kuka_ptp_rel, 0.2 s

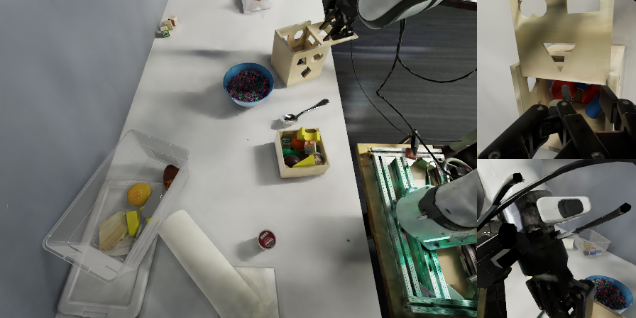R joints -39 -3 -22 -136 1 159 -82, 518 298 172, 36 22 -91, -85 -32 -42, 36. Camera -180 526 627, 45 5 -89, 6 -100 -2

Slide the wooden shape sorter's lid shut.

PTP_REL {A1 1.75, A2 -0.73, A3 -4.01, A4 -2.93, A5 5.51, A6 5.93, A7 -12.28}
